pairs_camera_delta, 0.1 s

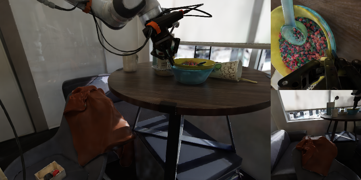R 155 -114 615, 48 81 33, -88 46 14, 5. Camera 209, -5 -93 -36

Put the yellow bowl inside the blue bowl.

position x=-2 y=-3 z=-1 rotation rx=+0.1 ry=-0.1 rz=+0.0 grip=-5
